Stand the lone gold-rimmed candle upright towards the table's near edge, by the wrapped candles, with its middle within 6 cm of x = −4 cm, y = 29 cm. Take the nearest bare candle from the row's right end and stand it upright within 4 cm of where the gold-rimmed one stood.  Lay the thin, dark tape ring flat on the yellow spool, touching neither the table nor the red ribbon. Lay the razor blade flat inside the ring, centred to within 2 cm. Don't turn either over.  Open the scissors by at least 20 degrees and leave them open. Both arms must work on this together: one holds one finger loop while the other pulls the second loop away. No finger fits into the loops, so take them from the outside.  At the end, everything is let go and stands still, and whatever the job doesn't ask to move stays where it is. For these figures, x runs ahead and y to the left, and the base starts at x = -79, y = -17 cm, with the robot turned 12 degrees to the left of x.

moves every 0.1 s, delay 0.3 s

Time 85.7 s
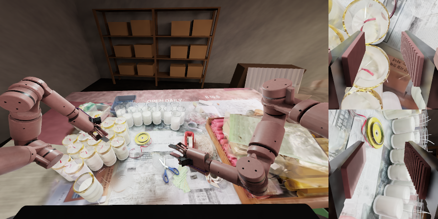C537 R510623334435544562484412545037e599554328 L428613345530594518551501414035e374589315 E500536

B482508497
B482508497
B482508496
B482508496
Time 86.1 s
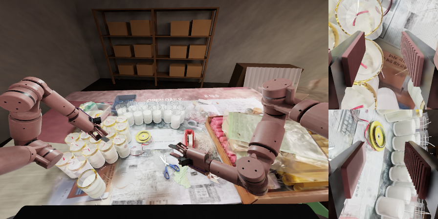C536 R508625335434544561483412545037e597557329 L425615345529594518551501414035e372591314 E500536

B482508496
B482507497
B482507497
B482507497
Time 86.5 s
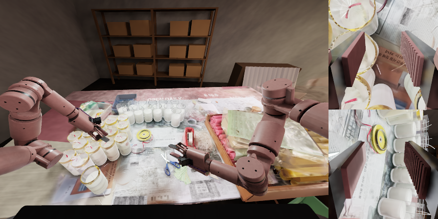C536 R507626336435544561484412545037e596557329 L424616346529594518551501414035e371592315 E500536

B482508497
B482508496
B482508496
B482508497
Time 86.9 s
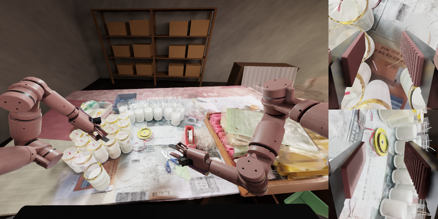C537 R506628334435544562484412545037e595559327 L424618344530594518551501414035e370594314 E500536

B482508497
B482508497
B482508496
B482508496
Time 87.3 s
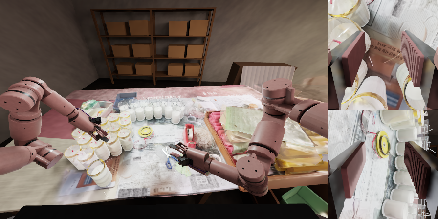C537 R511626333434544561483412545037e600557327 L428616343529594518551501414035e375592313 E500536

B482508497
B482508497
B482508497
B482508497
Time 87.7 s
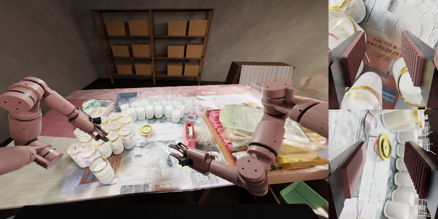C536 R508627333435544562484412545037e597558327 L425617344530594518551501414035e372593314 E500536

B482507496
B482507496
B482507496
B482508497
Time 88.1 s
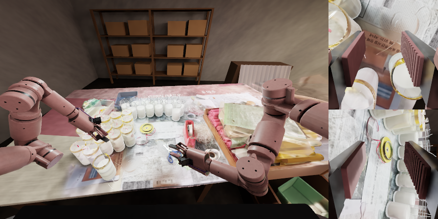C536 R505623331435544562484412545037e594555325 L423613342530594518551501414035e369589312 E500536

B482508497
B482508497
B482508496
B482508496
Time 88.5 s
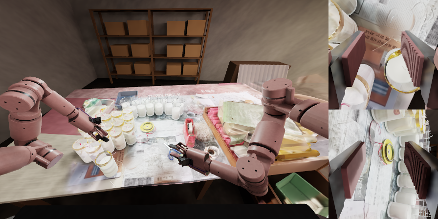C537 R509626329435544562484412545037e598558322 L426617340530594518550501413035e373593310 E500536

B482508496
B482508497
B482508497
B482508497
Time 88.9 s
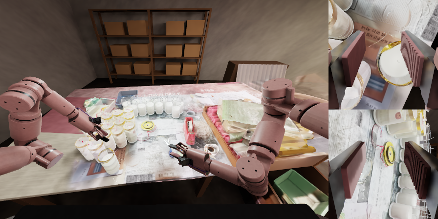C536 R511621333434544561484412545037e599553327 L428611343529594518551501414035e375587313 E500536

B486506498
B491504498
B495502499
hold
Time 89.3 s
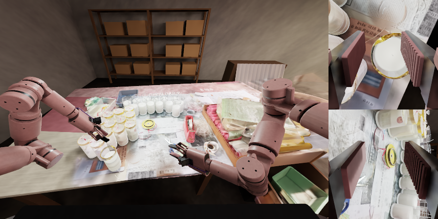C536 R505624336435544562484412545037e594556329 L423614347530594518550501414035e369590317 E500536

hold
hold
hold
R501501503501501499500e500502500
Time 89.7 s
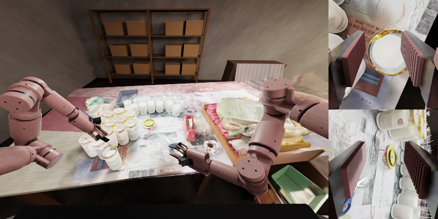C537 R510627335435544562484412545037e599558328 L427617345530594518550501414035e374593315 E500536

R504505511502503497500e500503500
R508510522502506494500e501502500
R513513533503508491500e502502500
R518516540503510488500e502503500
R524520545502512485500e502505500
R530523547499514484500e502505500
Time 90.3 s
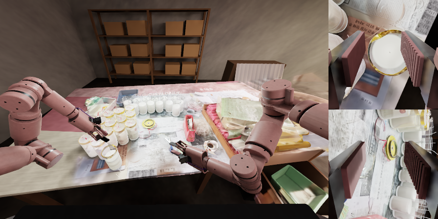C537 R512629341442546567480412544037e599559328 L427617345530594518550501414035e374593315 E500536

R536525545497515483500e502505500
R540526541494515482500e502506499
R543527535490515483500e503507499
R544528527487515485500e503507499
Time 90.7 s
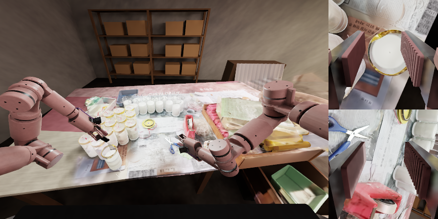C537 R524639360467557576468418548037e599561327 L427617345530594518550501414035e374593315 E500536

R543529517484515487500e502507499
R539528508481514489500e502506499
R533526501479512493500e503506499
R526523495478510497500e504505499
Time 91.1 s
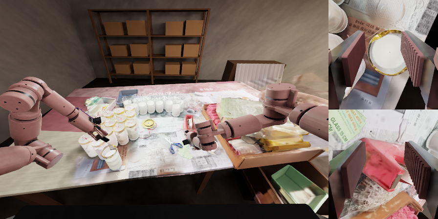C537 R542651373500573568461437567037e600563327 L427617345530594518550501414035e374593315 E500536

R519520491478509500500e503505499
R511517489479509504500e502505499
R505513489481508506500e503505499
R501509491483506508500e502504499
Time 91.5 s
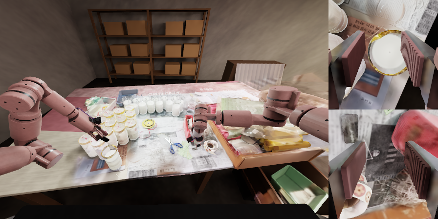C537 R555661373516590540468466589037e601566327 L427617345530594518550501414035e374593315 E500536

R497507492486505509500e503503500
R496504495489505508500e502503500
R495502496491503507500e501503500
R496501498494502506500e501502500
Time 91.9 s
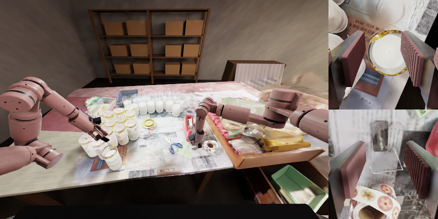C537 R556667368510599512479490597037e602568327 L427617345530594518550501414035e374593315 E500536

R498500499497502504500e502501500
Re501501500
hold
hold
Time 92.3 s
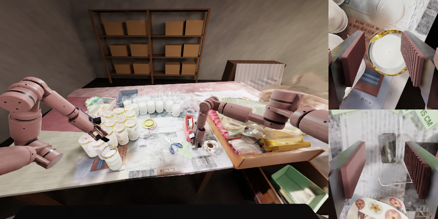C537 R555667367500600500484500599037e603569326 L427617345530594518550501414035e374593315 E500536

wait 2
R501503501500499500500
R502506501500498499500
R503509502500497499500
R503511503500496500500
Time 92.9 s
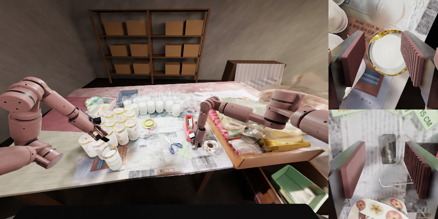C537 R555667367499600500484500599037e603569326 L427617345530594518550501414035e374593315 E500536

R503511502500497500500
R503511501500497500500
R501511501
R500509500
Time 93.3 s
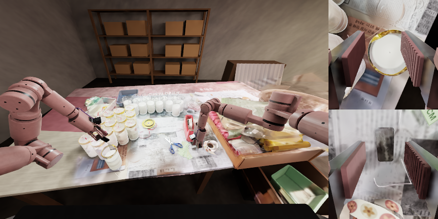C537 R556671368500600500480500598037e602570326 L427617345530594518550501414035e374593315 E500536

R500506499
R500504500
R500502500
hold
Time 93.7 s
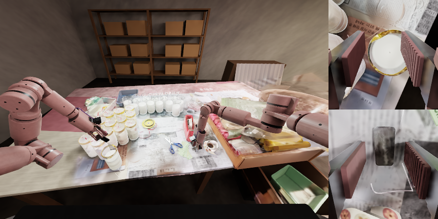C537 R557675368500600500477500597037e601572325 L427617345530594518550501414035e374593315 E500536

R500501500500500500493
R500501500500500500493
R500500500500500500491
R502500500500500500494
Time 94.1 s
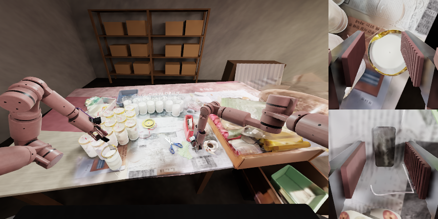C537 R557676368500600500477500597037e601573325 L427617345530594518550501414035e374593315 E500536

R501499500500500500493
R499500500500500500495
R500500500500500500493
R500500500500500500495
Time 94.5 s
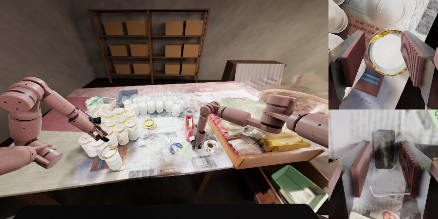C537 R556675368499600500477500597027e601573325 L427617345530594518550501414035e374593315 E500536

R500501500500500500493
R500501500500500500495
hold
hold
